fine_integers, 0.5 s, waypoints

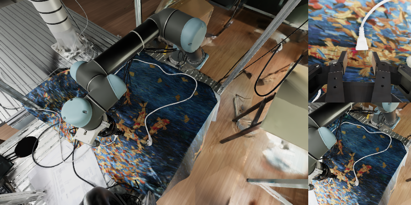R 717 58 54, -15 -5 -99, 34 -94 0, 43. Camera 775 330 761, -41 -28 -87, -62 79 4
71662,5827,5358,30617,5359,-2457,4276

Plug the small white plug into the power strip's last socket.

73071,6157,1131,30394,5862,-2691,4299
